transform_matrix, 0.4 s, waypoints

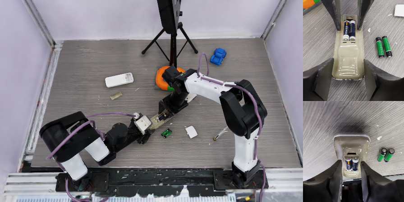R 270 -21 47, -2 24 -97, -78 -61 -14, 31. L 221 41 45, 61 -74 -26, -79 -60 -14, 49. Camera -177 12 958, 49 2 -87, -1 -100 -3
right matrix: 0.623 -0.782 -0.018 0.270 -0.756 -0.608 0.244 -0.021 -0.201 -0.139 -0.970 0.047; gripper: 0.031
left matrix: 0.054 -0.788 0.614 0.221 -0.295 -0.600 -0.744 0.041 0.954 -0.140 -0.265 0.045; gripper: 0.049

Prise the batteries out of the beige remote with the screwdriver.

right matrix: 0.623 -0.782 -0.022 0.269 -0.755 -0.608 0.246 -0.020 -0.205 -0.137 -0.969 0.046; gripper: 0.030
left matrix: 0.055 -0.787 0.614 0.221 -0.295 -0.600 -0.743 0.041 0.954 -0.140 -0.266 0.045; gripper: 0.030
